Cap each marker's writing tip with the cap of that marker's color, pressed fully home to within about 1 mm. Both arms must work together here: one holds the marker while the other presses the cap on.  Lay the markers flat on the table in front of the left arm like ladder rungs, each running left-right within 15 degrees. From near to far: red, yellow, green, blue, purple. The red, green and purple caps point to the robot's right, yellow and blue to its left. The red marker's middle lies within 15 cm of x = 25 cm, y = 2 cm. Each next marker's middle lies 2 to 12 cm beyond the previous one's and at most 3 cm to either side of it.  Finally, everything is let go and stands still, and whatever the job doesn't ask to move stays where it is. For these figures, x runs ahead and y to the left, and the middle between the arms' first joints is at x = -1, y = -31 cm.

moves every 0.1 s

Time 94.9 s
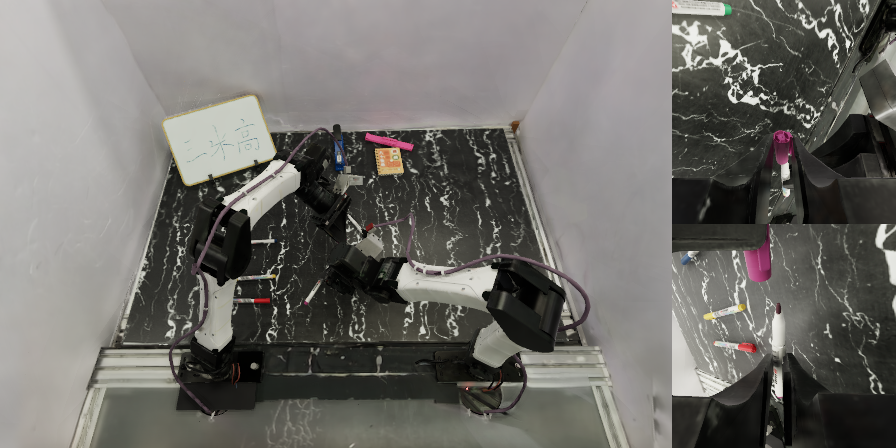C559 R483720345456571555570565472009 L497711365568568472546431444012

R497493502 L500502501
R497493501 L500502501
R497493501 L500502501
R498494500 L500502501
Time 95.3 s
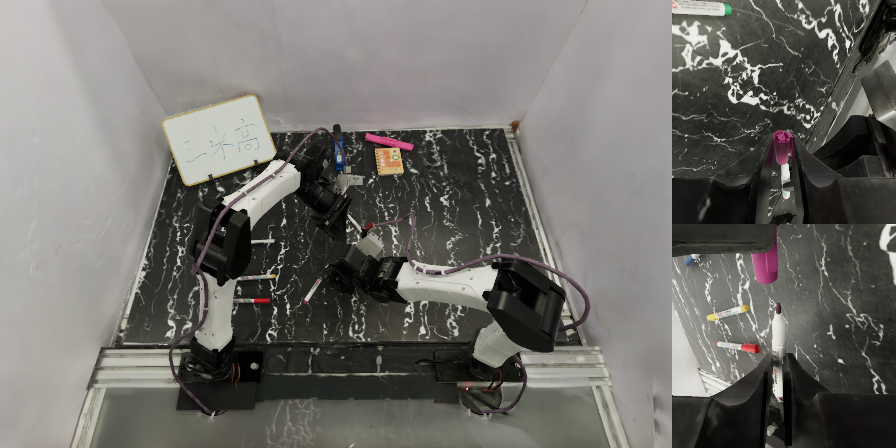C559 R482719345455570555570566473009 L497711365568568472546431444012

R499496500 L500502501
R500498499 L500502500
R500498499 L500504500
L499504499
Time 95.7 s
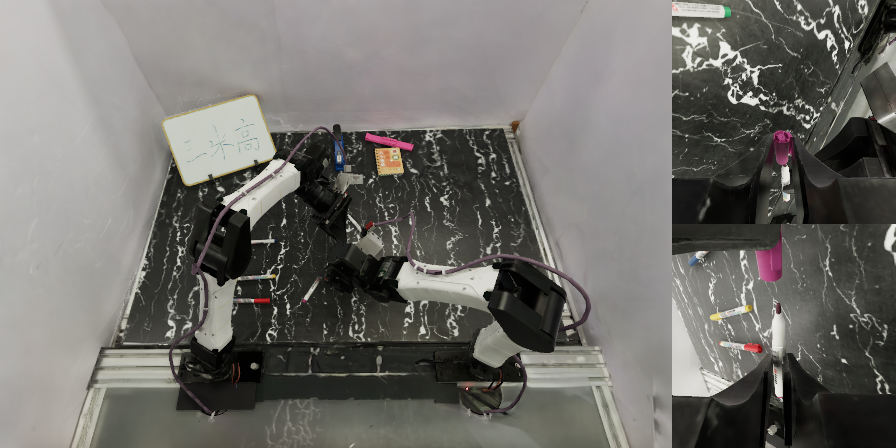C559 R482718345455570556569567473009 L497711365568568472546431443012

L499504500
L500504500
L500503500
hold
